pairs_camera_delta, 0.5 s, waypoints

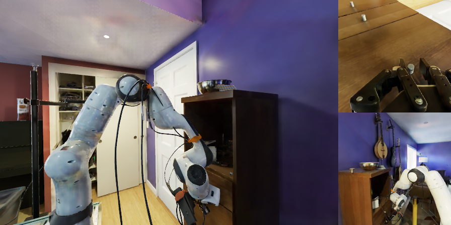R 160 476 699, 18 75 64, -42 -53 73, 30. Camera 511, -1 -100 0

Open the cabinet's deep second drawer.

position x=-2 y=+3 z=+1 grip=-30
